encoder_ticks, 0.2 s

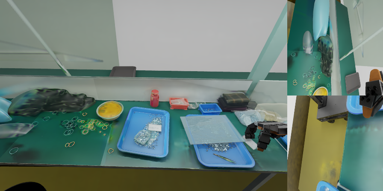R joints 70 -44 80 87 -23 -20 -93, 551 -654 867, -46 21 -87, -67 57 49, 108, tips -94 -60 160, -146 -173 144, -123 -194 140, -38 -90 41, -19 -109 34. L joints -151 18 -70 94 -36 -26 135, 792 655 1558, 58 5 -81, 63 60 49, 48, tips -96 74 149, -102 123 152, -77 141 150, -38 91 41, -19 109 34. Torso joints 579. Base. Camera 93 2 1549, 81 0 -59, 0 -100 0
2850,1552,2953,3039,1783,1815,992,108,-94,-60,160,-146,-173,144,-123,-194,140,-38,-90,41,-19,-109,34,332,2252,1252,3115,1636,1751,3578,48,-96,74,149,-102,123,152,-77,141,150,-38,91,41,-19,109,34,579,0,0,2048

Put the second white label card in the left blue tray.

2928,1439,3009,2968,1681,1858,957,108,-94,-60,160,-147,-173,144,-123,-194,139,-38,-90,41,-19,-109,34,332,2252,1252,3115,1636,1751,3578,48,-96,73,150,-101,123,152,-77,140,150,-37,91,42,-19,109,34,579,0,0,2048
